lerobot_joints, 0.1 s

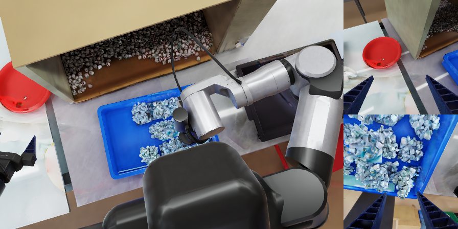R joints -77 -52 77 -130 -81 83 -4, 191 -110 111, -10 0 -100, 17 -98 -2, 61. L joints 20 42 40 -117 86 64 129, 348 414 199, 76 -32 -57, -39 -92 -1, 103. Camera 134 1 1095, 16 -5 -99, -29 -96 0
{"right_j1.pos": -76.6, "right_j2.pos": -52.4, "right_j3.pos": 76.6, "right_j4.pos": -130.4, "right_j5.pos": -81.2, "right_j6.pos": 83.2, "right_j7.pos": -4.3, "right_grip.pos": 59, "left_j1.pos": 20.5, "left_j2.pos": 41.8, "left_j3.pos": 40.3, "left_j4.pos": -116.9, "left_j5.pos": 85.9, "left_j6.pos": 63.7, "left_j7.pos": 128.6, "left_grip.pos": 100}

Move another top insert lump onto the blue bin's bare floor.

{"right_j1.pos": -73.9, "right_j2.pos": -53.8, "right_j3.pos": 77.8, "right_j4.pos": -131.0, "right_j5.pos": -77.6, "right_j6.pos": 80.7, "right_j7.pos": -5.0, "right_grip.pos": 59, "left_j1.pos": 20.5, "left_j2.pos": 41.8, "left_j3.pos": 40.3, "left_j4.pos": -116.9, "left_j5.pos": 85.9, "left_j6.pos": 63.7, "left_j7.pos": 128.6, "left_grip.pos": 100}
